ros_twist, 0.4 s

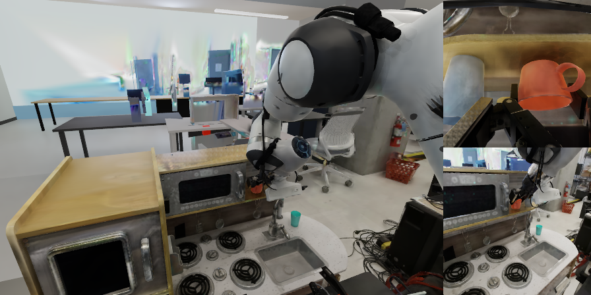R 718 -65 282, 69 3 -72, -6 100 -2, 57. Camera 6 306 720, 90 -27 -33, -29 -96 0

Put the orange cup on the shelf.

twist: {linear: {x: 0.000, y: 0.000, z: 0.001}, angular: {x: 0.00, y: 0.00, z: 0.01}}
gripper: {position: 0.017}
